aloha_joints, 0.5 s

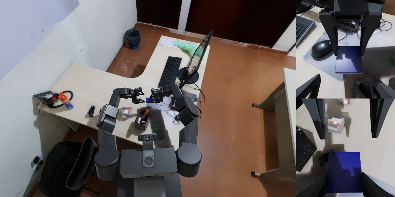R joints -66 13 53 -31 -24 79 11, 568 -45 133, -4 77 -64, 100 5 -1, 49. L joints 58 -12 -36 41 36 -73 -36, 570 21 157, 7 -82 -57, -100 -7 -2, 70. Camera -189 3 1321, 54 -2 -84, -4 -100 -1
[1.018, -0.201, -0.622, 0.714, 0.629, -1.282, -0.623, 0.70, -1.160, 0.227, 0.932, -0.535, -0.418, 1.387, 0.189, 0.49]

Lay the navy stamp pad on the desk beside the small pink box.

[1.014, -0.186, -0.628, 0.702, 0.632, -1.282, -0.626, 0.71, -1.155, 0.235, 0.925, -0.545, -0.435, 1.380, 0.210, 0.05]
